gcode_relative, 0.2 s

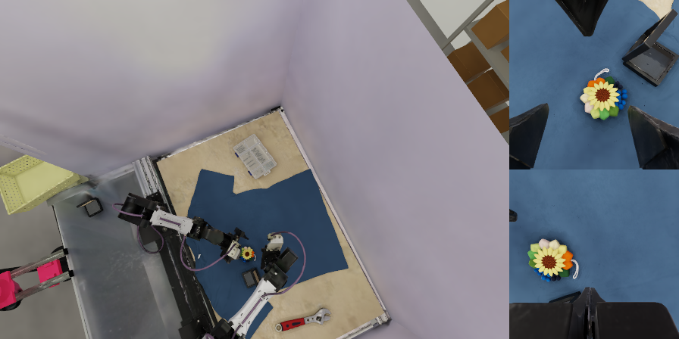R 381 -92 81, -2 42 -91, 87 -44 -22, 0. L 305 -13 88, 57 -70 -43, -78 -63 -1, 86. Camera 385 24 1313, 10 21 -97, 91 -41 0

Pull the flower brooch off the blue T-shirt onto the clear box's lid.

T1 G91 G1 X0.1 Y0.3 Z-0.1 A0.0 B0.1 C0.1 S0.0
T2 G91 G1 X-1.9 Y-5.4 Z-1.7 A-0.2 B-0.1 C0.0 S87.2
